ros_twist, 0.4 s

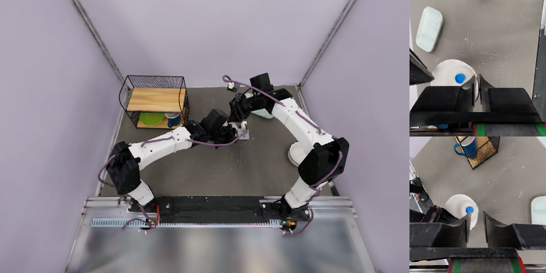R 363 -55 210, 23 72 -65, 85 -48 -22, 32. L 262 -45 159, 21 -68 -70, -97 -7 -22, 9. Camera -104 20 854, 49 6 -87, 5 -100 -3

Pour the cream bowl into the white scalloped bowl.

right_twist: {linear: {x: -0.009, y: 0.007, z: -0.054}, angular: {x: 0.00, y: 0.01, z: 0.00}}
right_gripper: {position: 0.031}
left_twist: {linear: {x: 0.000, y: 0.000, z: 0.000}, angular: {x: 0.00, y: 0.00, z: 0.00}}
left_gripper: {position: 0.000}
